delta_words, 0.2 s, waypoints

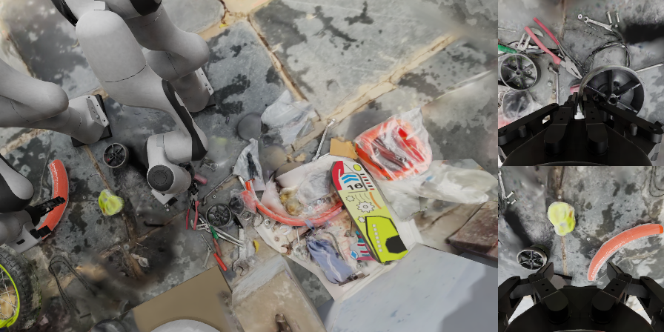R -694 906 -70, -12 97 19, -85 0 -52, 85. L -237 1007 23, -1 100 0, -70 0 71, 8. Camera 1170, 0 100 8, 100 0 0

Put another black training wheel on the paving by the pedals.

R right 0 open 1 L left 83 up 7 near 6 ccw 2 close 8
